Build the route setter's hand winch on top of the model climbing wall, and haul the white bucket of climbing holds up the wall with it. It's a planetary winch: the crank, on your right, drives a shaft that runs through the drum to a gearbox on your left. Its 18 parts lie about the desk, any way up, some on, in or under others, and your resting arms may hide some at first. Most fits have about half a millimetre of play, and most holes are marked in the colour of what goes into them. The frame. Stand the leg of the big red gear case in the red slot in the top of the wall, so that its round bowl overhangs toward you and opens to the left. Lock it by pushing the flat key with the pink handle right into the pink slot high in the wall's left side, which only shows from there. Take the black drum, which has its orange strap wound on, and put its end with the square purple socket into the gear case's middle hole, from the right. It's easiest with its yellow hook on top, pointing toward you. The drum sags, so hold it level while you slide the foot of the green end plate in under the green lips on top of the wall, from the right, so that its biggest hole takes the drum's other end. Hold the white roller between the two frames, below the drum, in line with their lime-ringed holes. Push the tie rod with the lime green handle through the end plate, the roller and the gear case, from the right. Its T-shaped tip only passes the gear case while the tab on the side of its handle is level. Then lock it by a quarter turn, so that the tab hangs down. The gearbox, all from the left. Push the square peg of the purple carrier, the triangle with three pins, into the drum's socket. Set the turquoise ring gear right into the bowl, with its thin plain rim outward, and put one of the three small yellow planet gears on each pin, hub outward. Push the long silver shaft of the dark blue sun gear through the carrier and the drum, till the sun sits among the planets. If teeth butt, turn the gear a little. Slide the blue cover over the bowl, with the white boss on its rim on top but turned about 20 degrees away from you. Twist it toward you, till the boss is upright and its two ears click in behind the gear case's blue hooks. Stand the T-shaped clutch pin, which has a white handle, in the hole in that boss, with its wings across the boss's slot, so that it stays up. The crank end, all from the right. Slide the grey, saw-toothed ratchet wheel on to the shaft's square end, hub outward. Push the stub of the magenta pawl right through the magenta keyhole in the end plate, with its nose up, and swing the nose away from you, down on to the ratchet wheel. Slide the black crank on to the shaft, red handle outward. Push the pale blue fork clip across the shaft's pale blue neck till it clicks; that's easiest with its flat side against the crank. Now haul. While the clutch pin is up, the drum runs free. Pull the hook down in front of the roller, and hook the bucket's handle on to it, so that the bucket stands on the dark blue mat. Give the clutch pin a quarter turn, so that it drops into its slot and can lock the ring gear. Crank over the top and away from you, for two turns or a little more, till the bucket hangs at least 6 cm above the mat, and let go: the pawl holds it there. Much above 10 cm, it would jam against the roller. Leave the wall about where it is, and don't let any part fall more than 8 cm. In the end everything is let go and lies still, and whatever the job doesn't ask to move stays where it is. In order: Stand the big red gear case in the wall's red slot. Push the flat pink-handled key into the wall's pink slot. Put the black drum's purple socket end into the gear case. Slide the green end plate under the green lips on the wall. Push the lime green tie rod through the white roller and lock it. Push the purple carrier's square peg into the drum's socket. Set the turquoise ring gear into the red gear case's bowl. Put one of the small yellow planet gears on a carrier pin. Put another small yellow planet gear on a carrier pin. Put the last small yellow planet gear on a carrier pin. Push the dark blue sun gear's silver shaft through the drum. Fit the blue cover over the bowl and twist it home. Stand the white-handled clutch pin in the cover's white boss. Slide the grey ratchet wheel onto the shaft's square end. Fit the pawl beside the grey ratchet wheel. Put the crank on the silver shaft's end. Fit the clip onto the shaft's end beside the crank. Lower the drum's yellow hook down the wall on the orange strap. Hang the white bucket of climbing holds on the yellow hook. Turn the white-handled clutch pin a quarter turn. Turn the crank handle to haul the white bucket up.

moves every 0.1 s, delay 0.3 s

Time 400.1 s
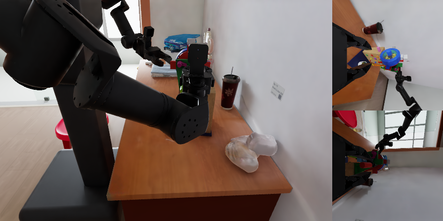C531 R525559418513501599599499487043e454520324 L500578494563521425423500436049e417508572

R500500501500500500488
R500500501500500500488
R500500500500500500488
R500500500500500500488
R500500500500500500489
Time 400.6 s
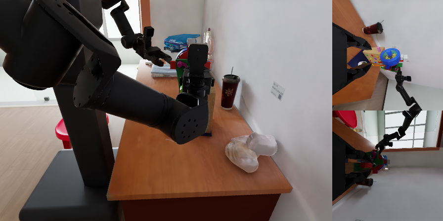C531 R525559418513501599599499487025e454520324 L500578494563521425423500436049e417508572

R500500500500500500494
R500500500500500500494
R500500500500500500494
R500500500500500500504
hold
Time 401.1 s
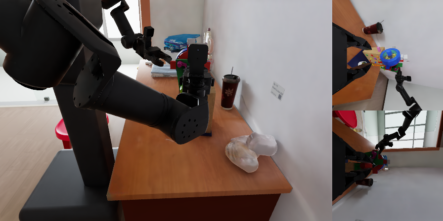C531 R525559418513501599599499487020e454520324 L500578494563521425423500436049e417508572

hold
R504503500
R508507499
R512515498
R514522497
R508527498
R502529498
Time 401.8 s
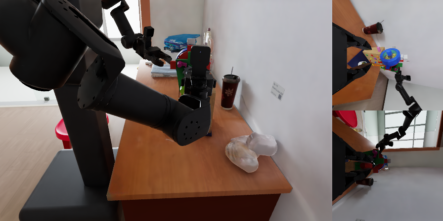C531 R527561419513501599599499487020e455522326 L500578494563521425423500436049e417508572

R495528499
R489526500
R482523501
R477520501
R473512502
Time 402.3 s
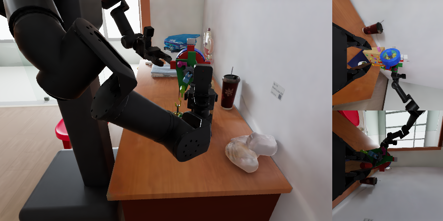C531 R528575419513501599599499487020e458529332 L500578494563521425423500436049e417508572

R471506502
R471498502
R472492502
R477484502
R480480502
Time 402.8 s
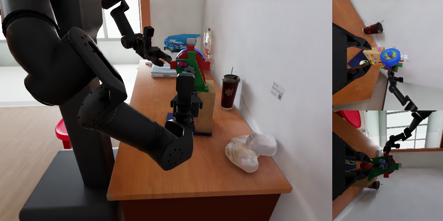C531 R517580420514501599599499486020e454531330 L500578494563521425423500436049e417508572

R487475502
R492472501
R501470500
R508470499
R516473498
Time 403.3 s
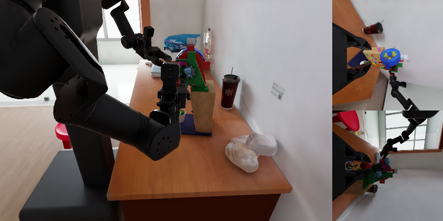C531 R508571421513502599599500487020e448523322 L500578494563521425423500436049e417508572

R521476497
R527483496
R530489495
R531499495
R530506495
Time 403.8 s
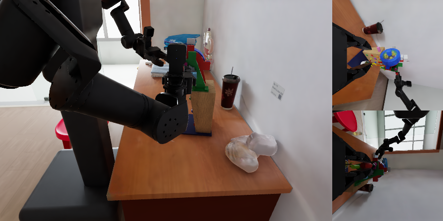C531 R513559420512501599599500488020e448518320 L500578494563521425423500436049e417508572

R526514495
R523520495
R516525496
R511528497
R503529498
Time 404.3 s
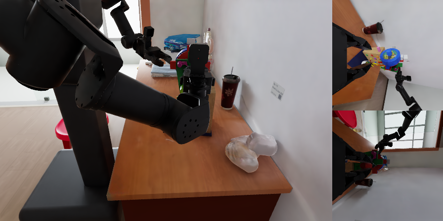C531 R527560419513501599599499487020e455521325 L500578494563521425423500436049e417508572

R497529498
R490527499
R485525500
R479520501
R475515502
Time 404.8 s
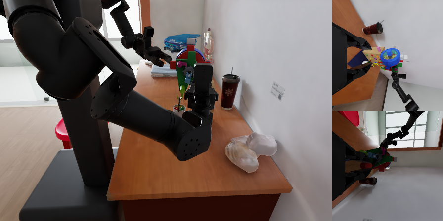C531 R528574419513501599599499487020e458529332 L500578494563521425423500436049e417508572

R472507502
R470502503
R472493503
R474487503
R480481502
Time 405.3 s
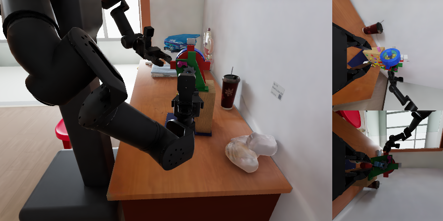C531 R518579420514501599599499486020e454531330 L500578494563521425423500436049e417508572

R485476502
R492473501
R498470500
R507471499
R514472499
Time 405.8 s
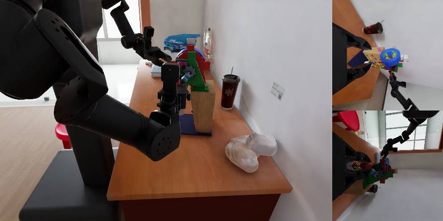C531 R508570421513502599599500487020e448523322 L500578494563521425423500436049e417508572

R521476497
R526479496
R530488495
R531496495
R530506495
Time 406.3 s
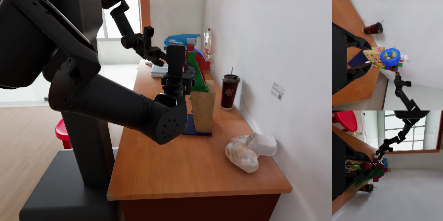C531 R512559420512501599599500488020e448518320 L500578494563521425423500436049e417508572

R528512495
R522519495
R518523496
R511527496
R506529497
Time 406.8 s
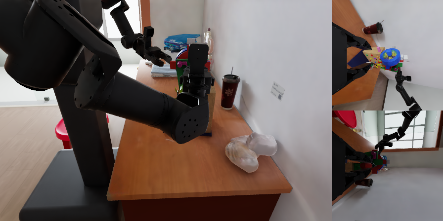C531 R526560419513501599599499487020e454521325 L500578494563521425423500436049e417508572

R498530498
R492529499
R489521500
R489514500
R494507499
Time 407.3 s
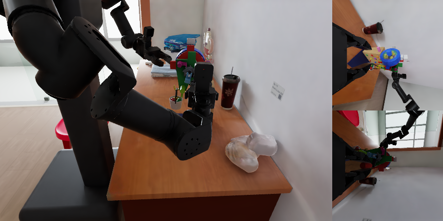C531 R529574419513501599599499487020e458529332 L500578494563521425423500436049e417508572

R497504499
R499502498
R500502498
R500502499
R500502499
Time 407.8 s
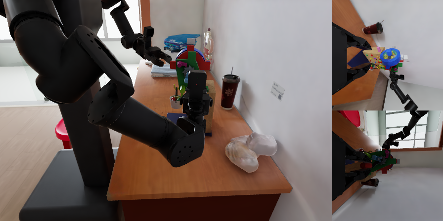C531 R526577419513501599599499487020e457531333 L500578494563521425423500436049e417508572

R500502498
R500502499
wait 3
R500501499500500501540
R500501499500500501540
R500498501500500500540
R500497501500500499524
R500497501501499499512
R500497501501500500505
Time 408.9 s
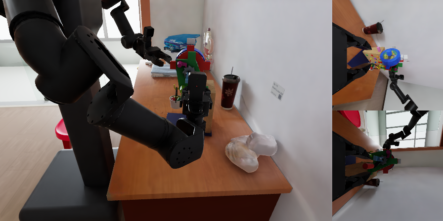C531 R526578418513502599599500487058e457532333 L500578494563521425423500436049e417508572

R501498501
hold
hold
hold
hold
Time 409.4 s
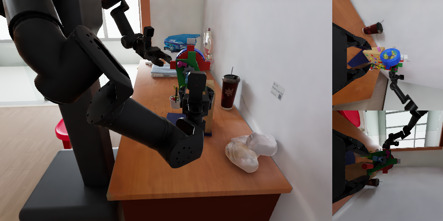C531 R526578418513501599599500487069e457531332 L500578494563521425423500436049e417508572

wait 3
R499500491
R498500483
R489501474498507500500
R478502471497513502500
R462503482496519504500
R470501497498514503500
R463499503498515504500
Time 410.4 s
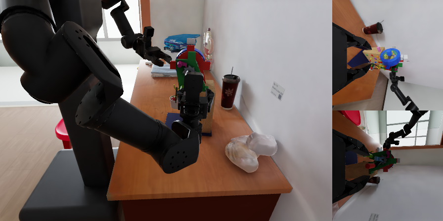C531 R522578409523504597597500477069e451527327 L500578494563521425423500436049e417508572

R477499501498513502500
R465502503497516504500
R479500504497514502500
R462501506498517505500
R463500504496524504500
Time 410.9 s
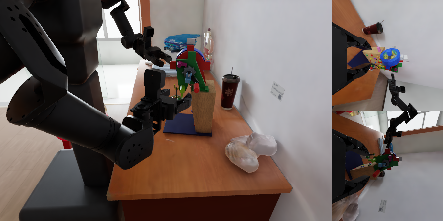C531 R510578408548511587587500451069e438518316 L500578494563521425423500436049e417508572

R453502508496523505500
R466499507497517504500
R474500506499511504500
R487500503500506502500
R494502502
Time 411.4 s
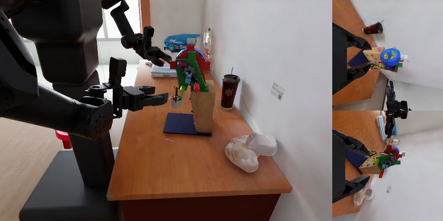C531 R494578409576519562563499423069e429514312 L500578494563521425423500436049e417508572

hold
hold
hold
hold
hold
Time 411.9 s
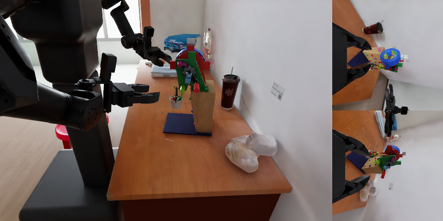C531 R490578410580521556557500418069e428515313 L500578494563521425423500436049e417508572

hold
hold
hold
hold
hold
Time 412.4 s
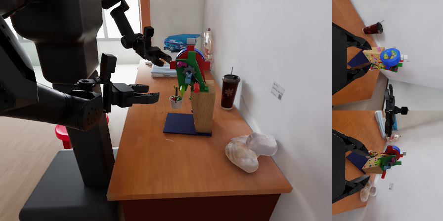C531 R489578410580522556557500418069e428515313 L500578494563521425423500436049e417508572

hold
hold
hold
hold
hold
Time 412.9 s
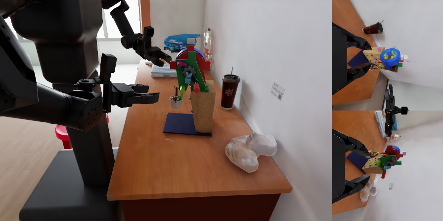C531 R489578410580522556557500418069e428515313 L500578494563521425423500436049e417508572

done
